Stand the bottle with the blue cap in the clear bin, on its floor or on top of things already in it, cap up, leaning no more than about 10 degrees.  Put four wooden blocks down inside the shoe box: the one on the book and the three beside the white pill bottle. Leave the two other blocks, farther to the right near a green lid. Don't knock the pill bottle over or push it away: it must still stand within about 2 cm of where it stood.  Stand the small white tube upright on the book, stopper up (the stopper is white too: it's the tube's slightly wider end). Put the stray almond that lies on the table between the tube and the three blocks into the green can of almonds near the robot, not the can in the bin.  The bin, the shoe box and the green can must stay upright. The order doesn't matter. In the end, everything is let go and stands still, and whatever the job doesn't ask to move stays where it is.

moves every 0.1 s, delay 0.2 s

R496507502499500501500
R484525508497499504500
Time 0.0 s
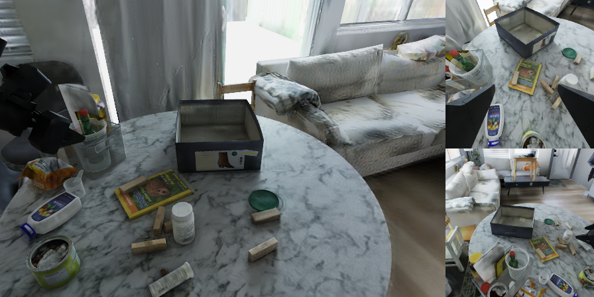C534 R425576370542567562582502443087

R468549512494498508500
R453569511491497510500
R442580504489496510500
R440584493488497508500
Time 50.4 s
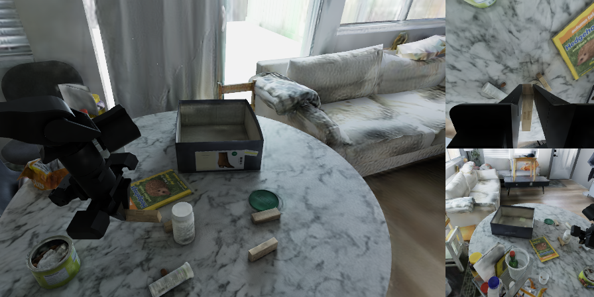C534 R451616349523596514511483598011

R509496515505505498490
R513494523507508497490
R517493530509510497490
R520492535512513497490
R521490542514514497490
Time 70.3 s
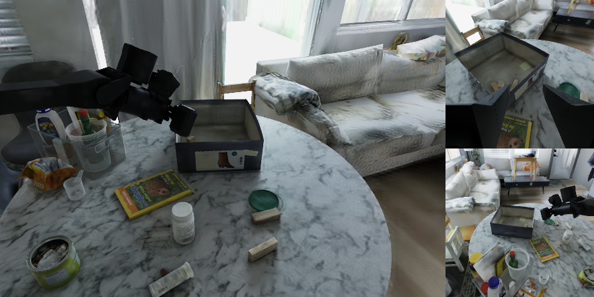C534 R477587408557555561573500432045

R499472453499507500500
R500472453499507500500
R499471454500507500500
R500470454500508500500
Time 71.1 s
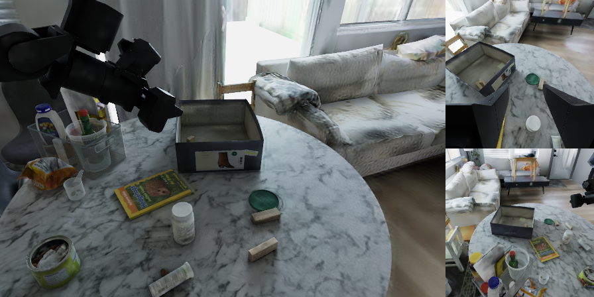C534 R477563373567556549559500419045

hold
hold
hold
hold
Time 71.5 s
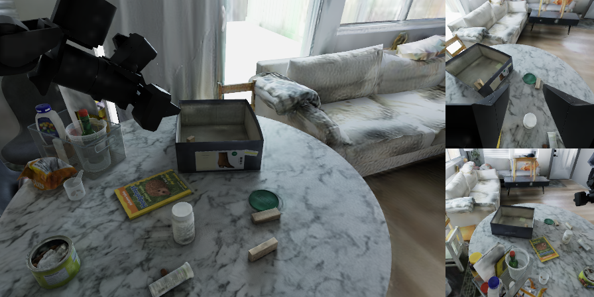C534 R477561370568556548558500419045

R503506499498500502500
R509522494494501506500
R516544488488502512500
R520565481483502518500
R519579472480502523500
R515585464479502527500
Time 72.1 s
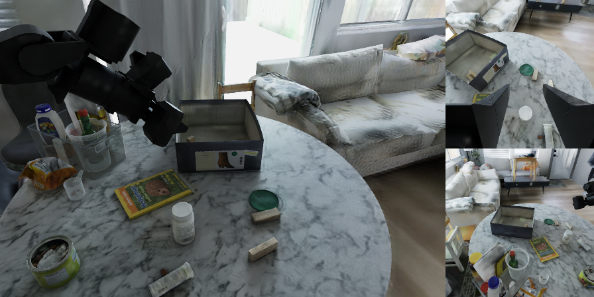C534 R483577366559571538557497418045

R508587459479501531500
R499583455481500532500
R491576454484500532500
R487564456487501529500
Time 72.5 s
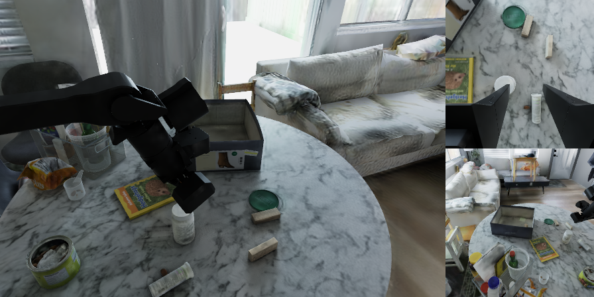C534 R486611350524596513557496418045

R484551462490501526500
R486535472494500520500
R490520484497500513500
R496507494499500505500
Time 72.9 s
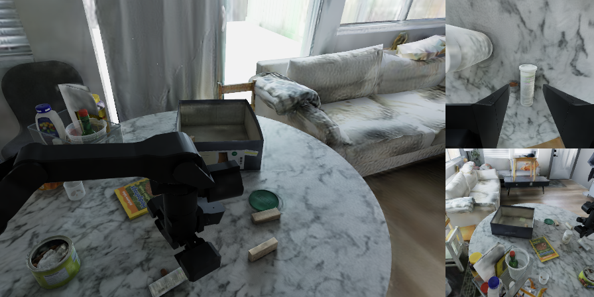C534 R480632334489599498556505417045

hold
hold
hold
hold
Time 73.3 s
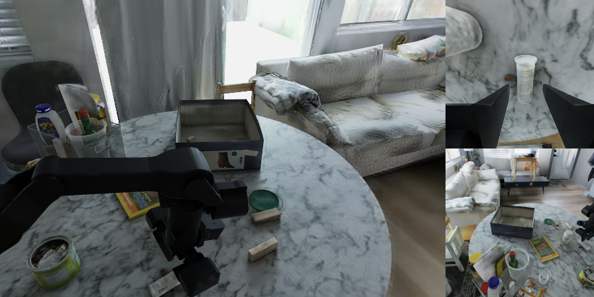C534 R479634333484599497556507418045

R500510500
R499527502
R498532501
R498518501
R500504501
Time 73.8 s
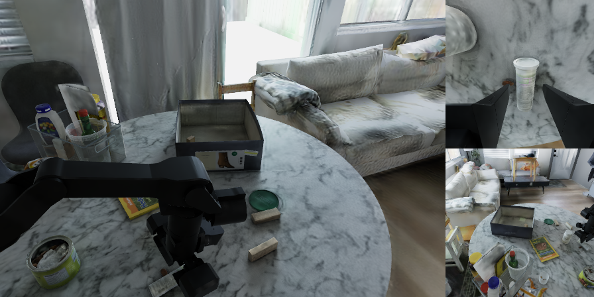C534 R479642333485599497556506418045

hold
hold
hold
R500500500500499500467
R500500500500499500467
